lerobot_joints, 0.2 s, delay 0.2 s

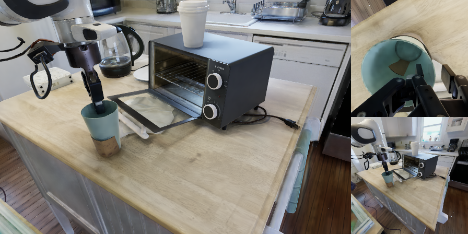R joints -13 -14 0 -161 -12 145 28, 352 -96 111, -5 -10 -99, 50 86 -12, 31. Camera 20 -559 406, 70 47 -54, 53 -85 -4
{"j1.pos": -12.8, "j2.pos": -13.7, "j3.pos": 0.0, "j4.pos": -160.8, "j5.pos": -12.1, "j6.pos": 145.3, "j7.pos": 27.7, "grip.pos": 35}

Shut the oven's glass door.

{"j1.pos": -11.3, "j2.pos": -18.2, "j3.pos": 4.4, "j4.pos": -157.0, "j5.pos": -12.2, "j6.pos": 135.9, "j7.pos": 30.1, "grip.pos": 0}
